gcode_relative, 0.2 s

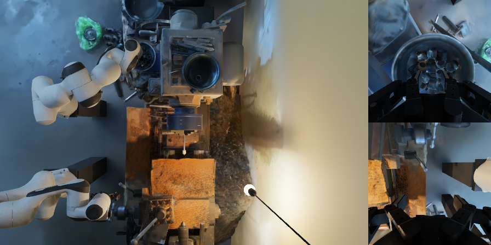R 321 -253 309, -5 1 -100, -100 1 5, 85. L 448 559 -26, 1 0 -100, -87 49 -1, 36. Camera 689 141 1981, 3 0 -100, 100 1 3

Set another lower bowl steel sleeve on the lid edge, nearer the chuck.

T2 G91 G1 X0.7 Y-0.3 Z-13.9 A-0.3 B0.1 C1.0 S35.7
